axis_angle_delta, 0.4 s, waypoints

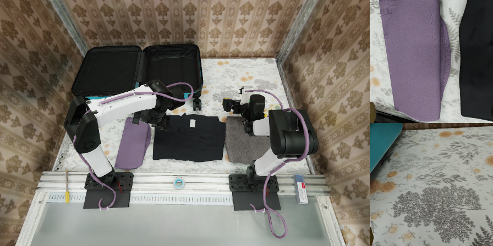R 383 -259 91, 89 24 -39, 21 -97 -13, 93. L 209 132 140, 12 36 -93, -3 -93 -36, 92. Camera -189 -40 855, 50 3 -87, 2 -100 -2

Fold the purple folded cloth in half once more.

right position: 0.0 0.0 0.0
left position: -0.1 1.3 1.2; rotation: 0.88 -0.47 0.06 0.9; gripper: 9.3
